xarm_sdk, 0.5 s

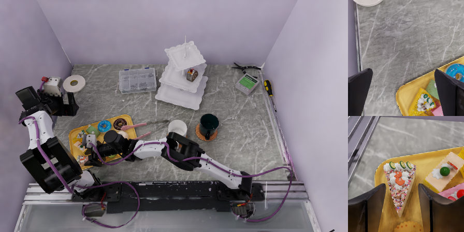R 143 370 33, -16 97 -19, 99 16 -2, 50. L 342 454 160, 80 -9 -59, -11 -99 1, 90. Camera -183 4 944, 52 -3 -86, -1 -100 2
right.set_servo_cartesian([143.4, 369.8, 33.2, -174.9, -79.0, 94.4])
right.set_gripper_position(470)
left.set_servo_cartesian([341.8, 454.3, 160.1, 179.1, -54.1, -5.5])
left.set_gripper_position(843)

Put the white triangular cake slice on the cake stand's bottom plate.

right.set_servo_cartesian([144.1, 369.7, 33.1, -174.7, -78.6, 94.2])
right.set_gripper_position(251)
left.set_servo_cartesian([341.8, 454.2, 160.0, 179.1, -54.1, -5.5])
